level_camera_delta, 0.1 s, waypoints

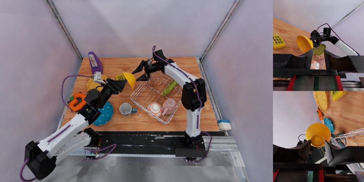R -16 645 497, -91 42 0, 39 85 -34, 56. L -89 563 398, 49 -7 87, 57 -73 -37, 42. Camera 855, -1 86 51, 100 2 0

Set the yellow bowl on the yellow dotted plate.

R506464499505497508459 L500500500501501500499
